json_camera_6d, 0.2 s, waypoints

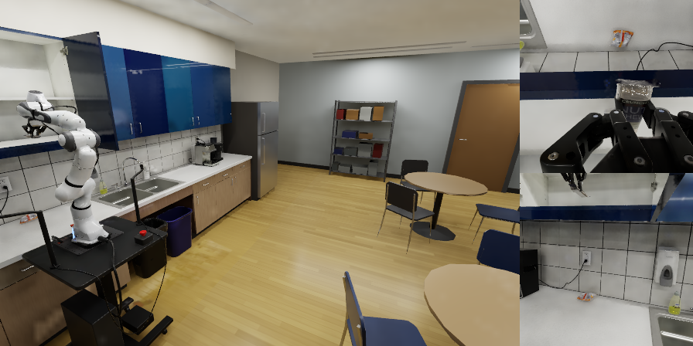R -1599 -262 1755, -44 76 47, -45 26 -85, 28. Camera 970, 0 -96 -29
{"arm": {"position": [-1.599, -0.262, 1.755], "rotation": [0.775, 0.589, -0.229, -0.452, 0.263, -0.852], "gripper": 0.028}}

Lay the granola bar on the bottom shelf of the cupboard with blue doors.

{"arm": {"position": [-1.636, -0.264, 1.774], "rotation": [0.771, 0.592, -0.235, -0.459, 0.261, -0.849], "gripper": 0.000}}
